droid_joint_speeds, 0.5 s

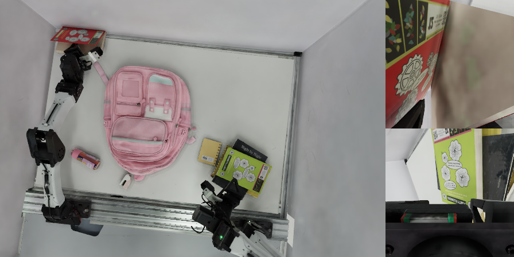R joints 66 66 43 -60 50 -2, 192 -284 151, 72 -25 -65, -57 31 -76, 66. L joints -1 154 122 2 -15 72, 701 427 42, 84 24 -49, -43 -28 -86, 60. Camera 357 -126 1174, 4 1 -100, 10 -99 -1

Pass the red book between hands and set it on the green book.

[-0.28, 0.04, 0.15, 0.30, -0.51, 0.09, 0.31, 0.08, 0.09, 0.04, 0.11, 0.40, 0.41, 0.76]
